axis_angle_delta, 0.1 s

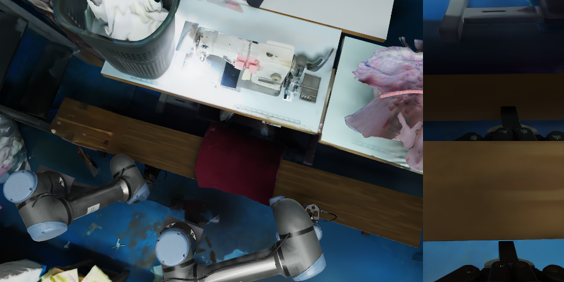R 304 -825 413, 25 -4 -97, 7 -100 6, 0. L 348 37 150, 82 7 -57, 9 -100 0, 0. Camera 170 -370 2155, 19 7 -98, 36 -93 0

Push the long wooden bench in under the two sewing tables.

right position: -0.4 -0.1 0.0; rotation: -0.69 -0.48 -0.55 0.4; gripper: 0.0
